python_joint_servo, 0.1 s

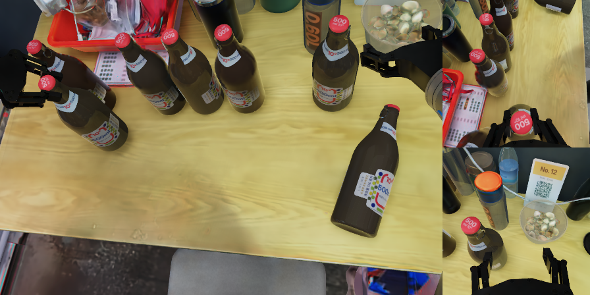R joints -7 16 22 -116 -10 54 48, 462 -325 220, 78 22 -59, 27 -96 0, 72. L joints -106 70 125 -99 -57 11 -50, 410 189 246, 12 -68 -72, -99 -17 0, 29. Camera 149 -209 704, 31 24 -92, 6 -97 -23
right.servo_j([-0.121, 0.279, 0.390, -2.024, -0.175, 0.944, 0.843])
right.gripper.move(0.072)
left.servo_j([-1.854, 1.223, 2.174, -1.728, -1.000, 0.189, -0.875])
left.gripper.move(0.029)

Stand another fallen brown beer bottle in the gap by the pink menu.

left.servo_j([-1.847, 1.208, 2.157, -1.773, -1.053, 0.258, -0.769])
left.gripper.move(0.000)
